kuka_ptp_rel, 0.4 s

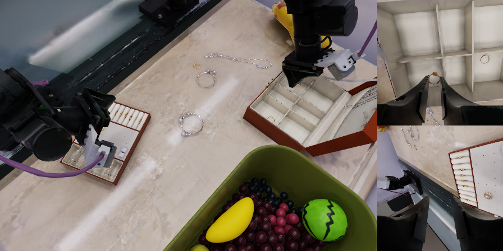R joints 5 73 40 -35 -46 22, 210 -154 125, 20 74 -64, -5 -64 -76, 39. L joints -5 121 92 -29 3 2, 495 258 62, 51 -9 -86, -13 -99 3, 20. Camera 543 -255 622, -30 34 -89, 75 66 0

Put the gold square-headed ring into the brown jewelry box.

R: GRIP(39.5)
L: PTP_REL {A1 -0.20, A2 2.63, A3 0.75, A4 1.28, A5 -1.40, A6 -1.05}
L: GRIP(14.6)
